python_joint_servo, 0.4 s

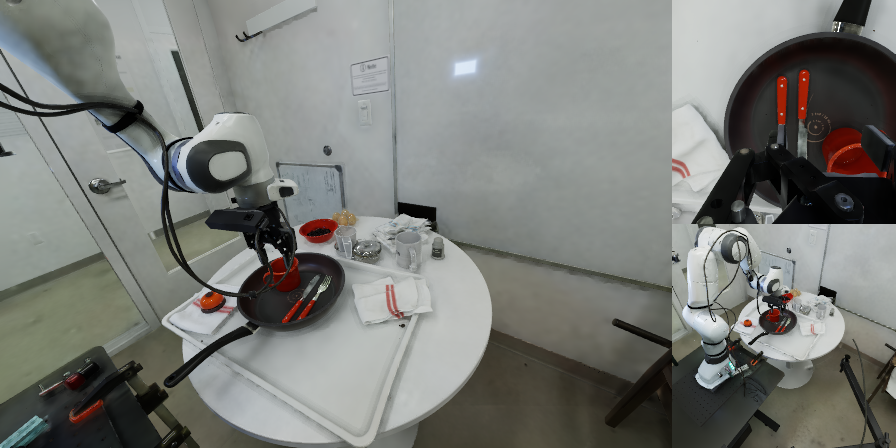R joints -5 17 4 -133 -2 150 -9, 521 -9 178, -1 0 -100, -18 98 0, 71. Camera 208 -462 517, 70 56 -44, 56 -81 -14
arm.servo_j([-0.089, 0.288, 0.067, -2.322, -0.043, 2.610, -0.165])
arm.gripper.move(0.071)

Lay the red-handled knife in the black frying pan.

arm.servo_j([-0.089, 0.297, 0.068, -2.307, -0.044, 2.602, -0.169])
arm.gripper.move(0.070)
